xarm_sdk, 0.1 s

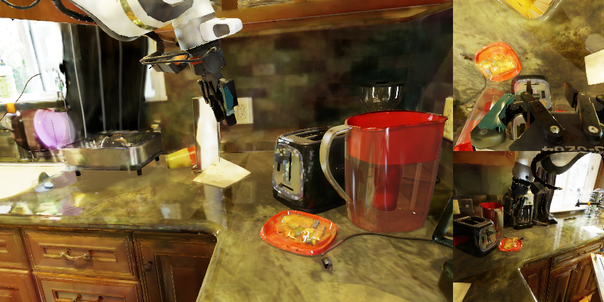R 578 151 265, 28 1 -96, 9 100 4, 54. Camera 239 -404 372, 50 82 -27, 84 -53 -6
arm.set_servo_cartesian([578.3, 151.4, 264.7, 177.7, 15.8, 174.5])
arm.set_gripper_position(520)

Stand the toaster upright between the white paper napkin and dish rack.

arm.set_servo_cartesian([681.4, 141.5, 265.9, 178.8, 22.4, 174.2])
arm.set_gripper_position(424)
